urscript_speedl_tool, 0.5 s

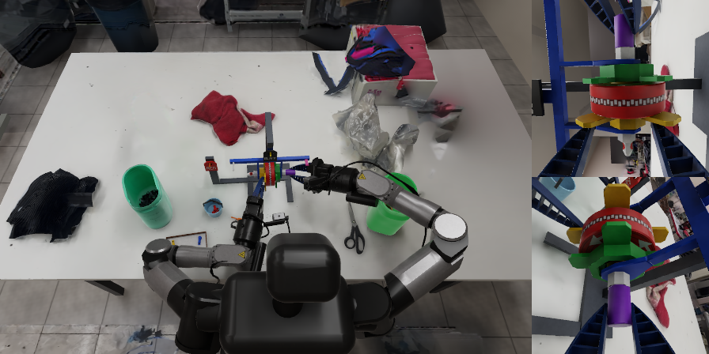R 91 1008 616, -83 40 40, -4 -74 67, 22. L -25 1004 564, 24 -4 97, 2 100 4, 59. Camera 1157, -1 86 51, 100 1 0

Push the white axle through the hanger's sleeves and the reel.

speedl(in_tool([0.000, 0.000, 0.000, 0.00, 0.00, 0.00]), a=5) # right
rq_move(255) # right
speedl(in_tool([0.002, -0.005, -0.020, 0.06, 0.12, 0.00]), a=5) # left
rq_move(181) # left
